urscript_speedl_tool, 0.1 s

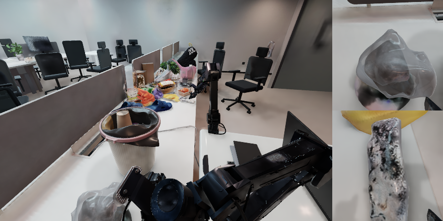R 240 533 1233, -54 79 27, 47 3 88, 85. L -96 377 186, -83 49 28, 31 -1 95, 87. Camera 599, 0 49 87, 100 0 0

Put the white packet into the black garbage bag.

speedl(in_tool([-0.016, 0.028, 0.106, 0.07, 0.00, -0.09]), a=5) # right
rq_move(8) # right
speedl(in_tool([0.000, 0.000, 0.000, 0.00, 0.00, 0.00]), a=5) # left
rq_move(0) # left
